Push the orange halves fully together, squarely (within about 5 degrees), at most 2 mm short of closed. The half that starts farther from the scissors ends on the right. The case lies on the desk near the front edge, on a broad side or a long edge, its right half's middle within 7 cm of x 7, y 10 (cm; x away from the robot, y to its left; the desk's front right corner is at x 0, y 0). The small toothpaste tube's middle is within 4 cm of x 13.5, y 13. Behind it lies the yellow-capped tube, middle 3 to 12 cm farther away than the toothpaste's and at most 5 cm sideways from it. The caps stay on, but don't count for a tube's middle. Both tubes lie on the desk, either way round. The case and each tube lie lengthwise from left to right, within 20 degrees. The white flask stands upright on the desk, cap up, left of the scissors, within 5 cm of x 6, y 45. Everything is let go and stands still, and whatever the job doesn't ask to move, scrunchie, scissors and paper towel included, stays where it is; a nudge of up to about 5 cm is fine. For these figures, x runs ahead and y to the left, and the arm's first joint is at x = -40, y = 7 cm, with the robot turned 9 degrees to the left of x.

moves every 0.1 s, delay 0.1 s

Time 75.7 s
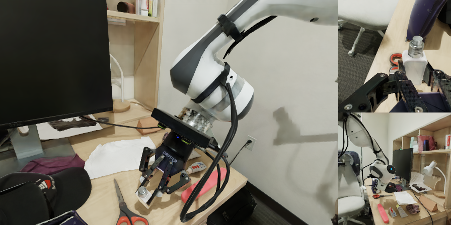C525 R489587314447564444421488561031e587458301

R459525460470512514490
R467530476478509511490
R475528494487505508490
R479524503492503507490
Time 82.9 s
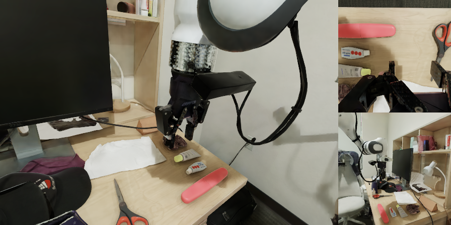C525 R509560337500600500421500439056e604446282

hold
hold
hold
hold
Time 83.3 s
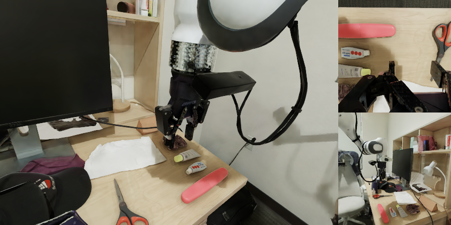C525 R509560337500600500421500439056e604446282

done
